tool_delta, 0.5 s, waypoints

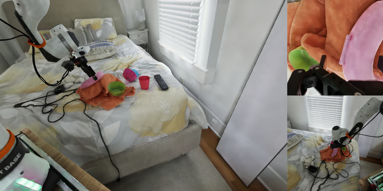R -374 425 829, 27 96 9, -66 11 74, 89. Camera 535, -5 58 81, 100 9 0

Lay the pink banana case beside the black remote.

R492512514497498502500
